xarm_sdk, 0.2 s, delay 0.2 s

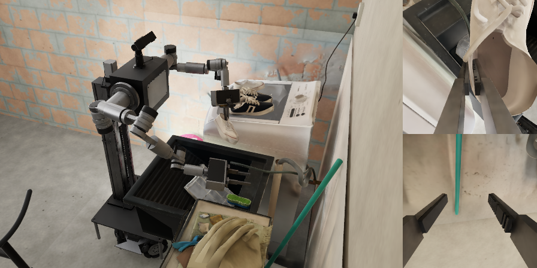R 665 -336 211, 96 24 -12, -24 97 -3, 56. L 455 63 212, 21 -40 -89, -63 -75 19, 5. Camera 870 -1474 1223, -28 78 -56, 94 34 0
right.set_servo_cartesian([665.4, -336.2, 210.7, -166.6, 83.2, -152.6])
right.set_gripper_position(517)
left.set_servo_cartesian([455.4, 62.9, 211.7, 167.7, -24.0, -34.8])
left.set_gripper_position(48)

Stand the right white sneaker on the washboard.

right.set_servo_cartesian([665.6, -336.3, 210.9, -166.2, 83.2, -152.2])
right.set_gripper_position(521)
left.set_servo_cartesian([345.4, -116.0, 100.3, 166.3, -23.3, -55.8])
left.set_gripper_position(0)
